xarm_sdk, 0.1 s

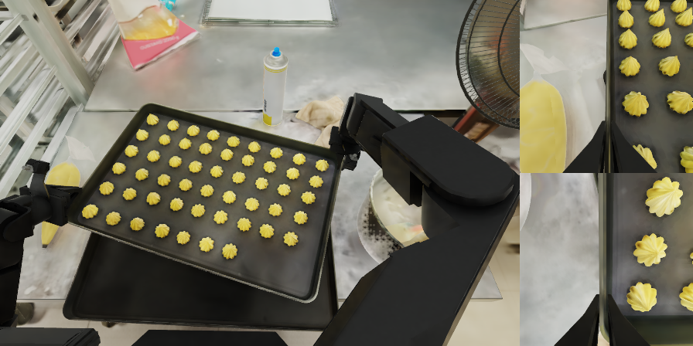R 519 -389 100, -21 9 -97, 29 96 2, 8. L 430 255 115, 76 -23 -61, -29 -96 0, 6. Camera 96 -175 713, 54 0 -84, 0 -100 1
right.set_servo_cartesian([518.7, -389.0, 99.9, 178.6, -13.1, 163.4])
right.set_gripper_position(66)
left.set_servo_cartesian([429.6, 254.8, 115.1, -179.9, -52.3, -16.9])
left.set_gripper_position(50)

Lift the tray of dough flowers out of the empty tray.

right.set_servo_cartesian([527.7, -383.3, 96.9, 178.0, -13.3, 161.4])
right.set_gripper_position(0)
left.set_servo_cartesian([465.5, 266.5, 103.8, -179.8, -50.2, -18.5])
left.set_gripper_position(0)
